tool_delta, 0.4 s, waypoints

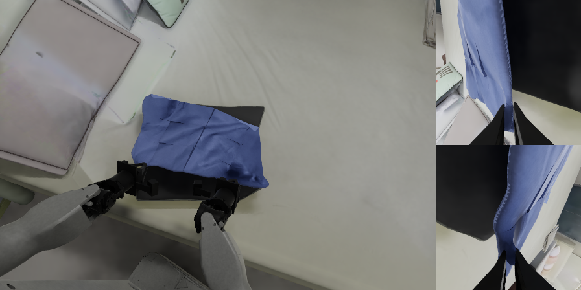R 52 925 280, 34 66 67, 12 -74 67, 9. L -239 925 334, 36 65 67, -12 74 -66, 10. Base. Camera 1109, 0 91 41, 100 0 0

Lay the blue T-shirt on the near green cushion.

R498428524503499498491 L496561522498501501490 B500500500
